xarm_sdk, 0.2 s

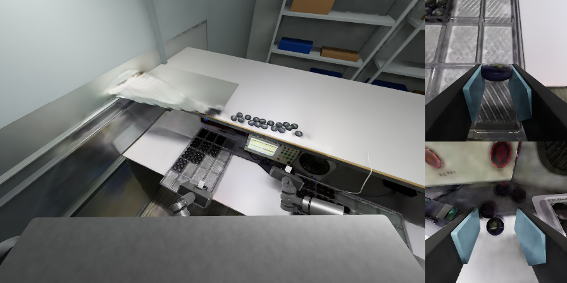R 455 -429 50, 60 -39 -70, -54 -84 1, 42. L 357 47 63, 52 -26 -81, -45 -89 0, 28. Base. Camera 74 -1 839, 62 -1 -79, -1 -100 0
right.set_servo_cartesian([455.4, -429.5, 50.4, 179.0, -45.6, -31.7])
right.set_gripper_position(433)
left.set_servo_cartesian([356.9, 47.1, 62.6, -179.9, -35.4, -26.8])
left.set_gripper_position(289)
base.move(0.0, 0.0, 0.0)

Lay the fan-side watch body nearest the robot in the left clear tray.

right.set_gripper_position(435)
left.set_servo_cartesian([357.1, 46.7, 63.0, -180.0, -35.5, -26.8])
left.set_gripper_position(232)
base.move(-0.1, 0.0, 0.0)
